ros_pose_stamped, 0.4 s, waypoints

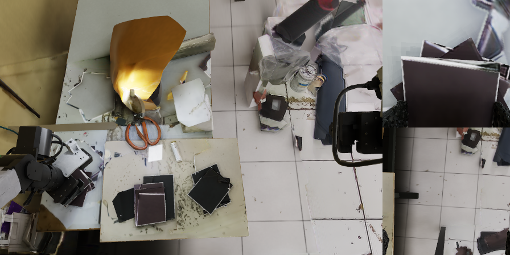R 271 -348 305, 46 3 -89, 1 -100 -2, 94. L 262 286 24, 12 -10 -99, -66 -75 0, 67. Camera 74 -30 799, 40 -2 -92, -4 -100 0
right_pose: {position: {x: 0.2711, y: -0.3477, z: 0.3049}, orientation: {x: -0.972, y: -0.001, z: -0.234, w: 0.013}}
right_gripper: {position: 0.0940}
left_pose: {position: {x: 0.2622, y: 0.2855, z: 0.0239}, orientation: {x: 0.932, y: -0.353, z: 0.074, w: 0.027}}
left_gripper: {position: 0.0673}

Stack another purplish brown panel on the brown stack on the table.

right_pose: {position: {x: 0.2709, y: -0.3476, z: 0.3050}, orientation: {x: -0.972, y: -0.001, z: -0.234, w: 0.013}}
left_pose: {position: {x: 0.2571, y: 0.2860, z: 0.0243}, orientation: {x: 0.930, y: -0.357, z: 0.077, w: 0.032}}
left_gripper: {position: 0.0550}
